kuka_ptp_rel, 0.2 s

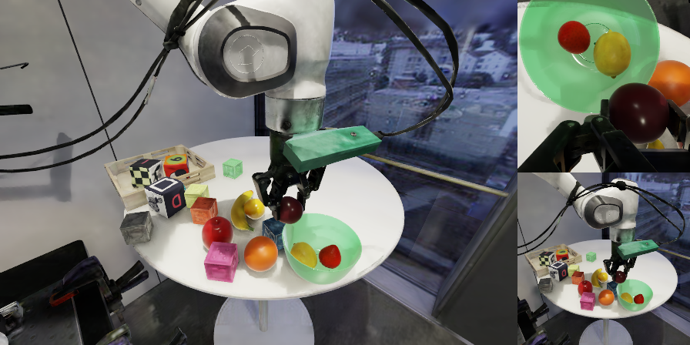R joints -21 11 -2 -123 1 134 -94, 525 -219 133, 2 -1 -100, -95 32 -2, 53. Camera 255 -418 399, 60 63 -48, 72 -69 -1

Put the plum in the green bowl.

PTP_REL {A1 -1.74, A2 3.25, A3 -0.40, A4 2.97, A5 0.14, A6 0.40, A7 -3.19}
GRIP(13.6)
